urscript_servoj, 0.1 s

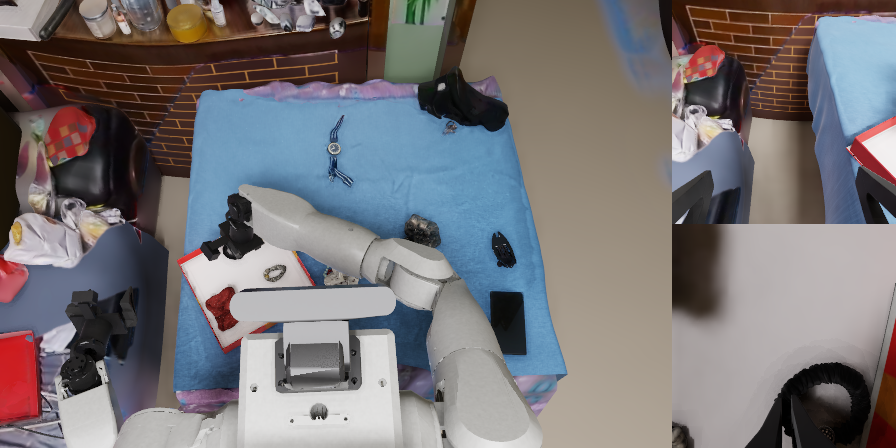R joints -50 -3 76 64 19 -17 74, 514 219 35, -18 25 -95, 80 60 0, 6. L joints -38 12 34 -121 20 23 22, 382 482 160, 93 0 -37, 0 -100 0, 89. Camera -35 -30 1343, 43 0 -90, -5 -100 -2
servoj([-0.8706, -0.0518, 1.3308, 1.1183, 0.3305, -0.3038, 1.2921]) # right
rq_move(238) # right
servoj([-0.6570, 0.2111, 0.5942, -2.1152, 0.3551, 0.4091, 0.3916]) # left
rq_move(3) # left

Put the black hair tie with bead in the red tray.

servoj([-0.8666, -0.0469, 1.3346, 1.0990, 0.3320, -0.2884, 1.2836]) # right
rq_move(252) # right
